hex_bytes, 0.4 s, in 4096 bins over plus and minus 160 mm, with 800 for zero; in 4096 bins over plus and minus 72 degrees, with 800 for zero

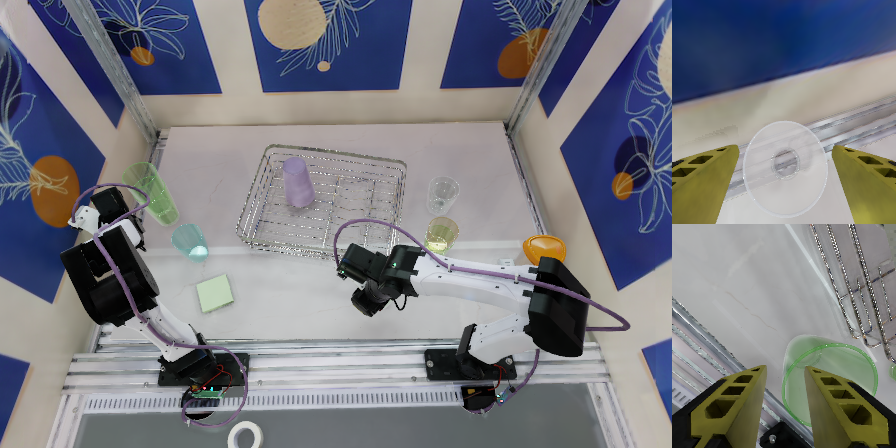R 65 866 333, -15 97 21, 63 -7 77, 36. L -598 874 491, -68 68 26, 31 -5 95, 92. Camera 950, -1 85 52, 100 1 0

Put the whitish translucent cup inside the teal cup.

8028008068008008009D67FF7FC8058028017FCAA1
